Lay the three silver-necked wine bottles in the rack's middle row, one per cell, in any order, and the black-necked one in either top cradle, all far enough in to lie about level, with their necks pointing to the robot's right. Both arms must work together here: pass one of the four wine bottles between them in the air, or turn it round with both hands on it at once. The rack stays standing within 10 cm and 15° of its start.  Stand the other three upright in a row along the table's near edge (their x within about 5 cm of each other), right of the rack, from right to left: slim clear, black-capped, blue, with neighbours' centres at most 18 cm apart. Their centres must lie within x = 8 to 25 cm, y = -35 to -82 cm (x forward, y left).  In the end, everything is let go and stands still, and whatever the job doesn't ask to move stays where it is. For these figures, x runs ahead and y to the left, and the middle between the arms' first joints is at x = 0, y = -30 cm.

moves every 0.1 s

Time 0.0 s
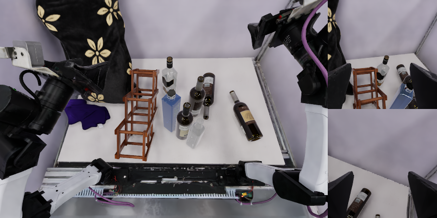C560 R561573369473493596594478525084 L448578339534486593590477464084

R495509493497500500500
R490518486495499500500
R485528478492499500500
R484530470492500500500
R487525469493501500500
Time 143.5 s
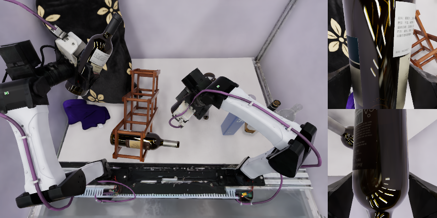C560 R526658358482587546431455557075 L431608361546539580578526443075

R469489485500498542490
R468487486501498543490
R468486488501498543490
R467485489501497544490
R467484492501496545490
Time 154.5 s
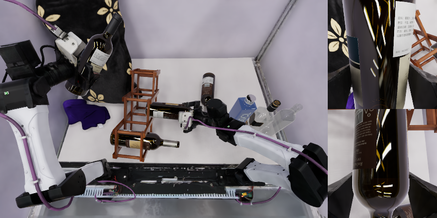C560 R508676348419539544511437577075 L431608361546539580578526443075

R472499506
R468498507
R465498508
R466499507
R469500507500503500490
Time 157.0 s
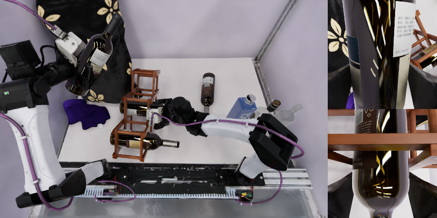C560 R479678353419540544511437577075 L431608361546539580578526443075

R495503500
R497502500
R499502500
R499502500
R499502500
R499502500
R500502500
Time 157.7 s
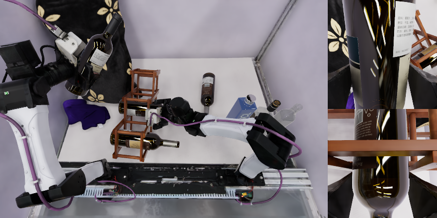C560 R477678353419539544512437577075 L431608361546539580578526443075

R501502500
R501502500
R501502500
R501502500
R501502500
R501502500
R506516497497501496514
R511531493494501491510
R514540491491501489510
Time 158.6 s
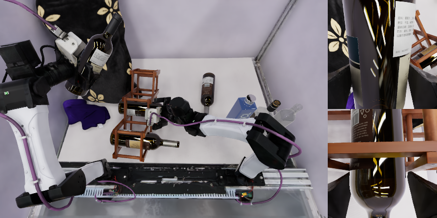C560 R477677353419537545513436576083 L431608361546539580578526443075

R514535482490500487500
R513526474490500487500
R512513465491500487500
R512500457491500487500
R526496463489507490500
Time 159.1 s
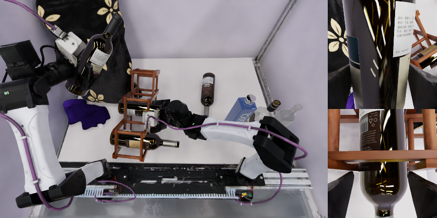C560 R476672347420539547513436576084 L431608361546539580578526443075

R542501474487515493500
R557518485484521493500
R568538490482525490500
R559555490482519486500
R546561490484513483500
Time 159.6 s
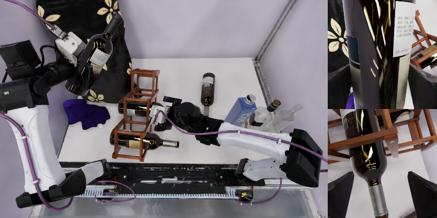C560 R486661344426533559535443575084 L431608361546539580578526443075

R535557491486508483500
R545557490485511484500
R558559489484516486500
R555557488485515486500
R549551489487512486500
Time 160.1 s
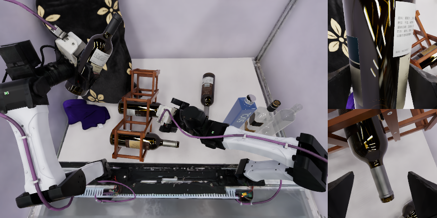C560 R493664344433535565544448573084 L431608361546539580578526443075

R551552492486515487500
R547555491486512485500
R557558490485517486500
R551554490486514486500
R559555491485519488500
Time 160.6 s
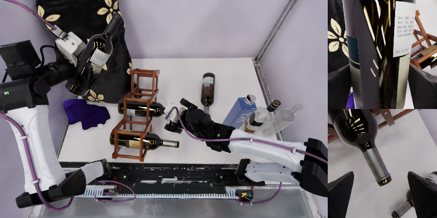C560 R502667344441536572556454569084 L431608361546539580578526443075

R550552492486515487500
R556554492485518489500
R559554495485521490500
R553554493486518488500
R555552496486520489500
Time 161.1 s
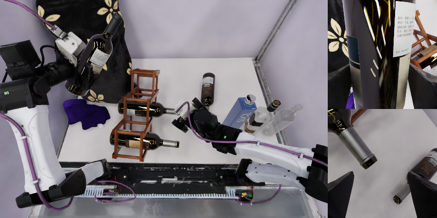C560 R512669347454536581572462558084 L431608361546539580578526443075

R554552499485522491500
R559553503485525493500
R559552507485527494500
R556551508485527495500
R551550511485527496500
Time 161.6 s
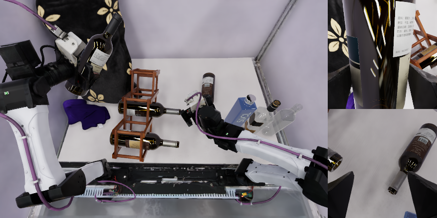C560 R524671354474537589589473537084 L431608361546539580578526443075

R548551513485528496500
R544549514485528498500
R541542515487528500500
R539537517489527501500
R537536516490525501500
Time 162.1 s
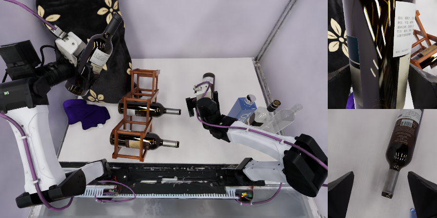C560 R533678366498541591598484509084 L431608361546539580578526443075

R533536508489520498500
R530537503489517497500
R527536499488515496500
R527536498488513496500
R527536495488512494500
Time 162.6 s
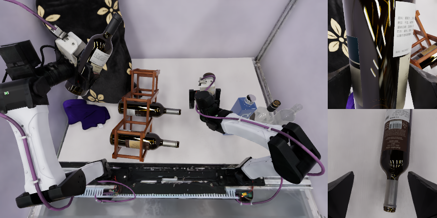C560 R536680374510542590599494492084 L431608361546539580578526443075

R525535491488509493500
R524535490487508492500
R523535490487508492500
R524535490487508492500
R524536489487508492500
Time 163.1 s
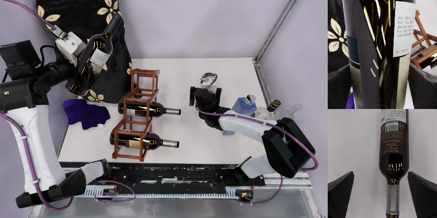C560 R538682377515542589599497485084 L431608361546539580578526443075

R524535487487507492500
R523533486487506491500
R522532484487504490500
R521531483486503490500
R521531482486503489500
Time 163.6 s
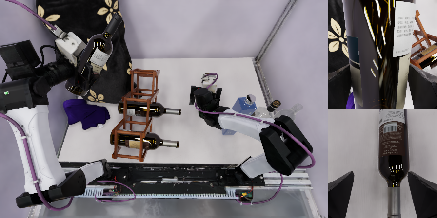C560 R538683379517542589598499482084 L431608361546539580578526443075

R521532482486503489500
R520531481486502489500
R517528481487502490500
R515524483489501492500
R512520484490500493500
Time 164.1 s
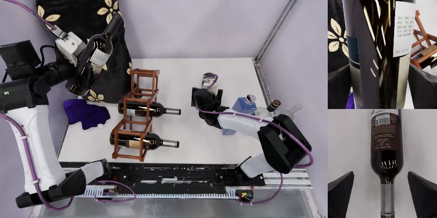C560 R542687377521546586598493480084 L431608361546539580578526443075

R509517487492500495500
R505510491494500496500
R502505496497500498500
R500502498
hold
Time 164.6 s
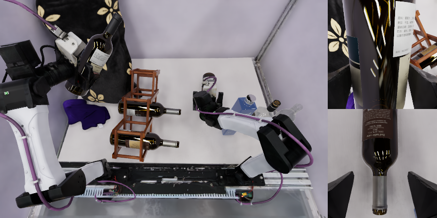C560 R544691374524551583597487480084 L431608361546539580578526443075

R498498501
R498498501
R499498502
R499498502
R499498502
R499498501
R499498502
R499498502
R501506507
R503513513
R505520518
R506523520
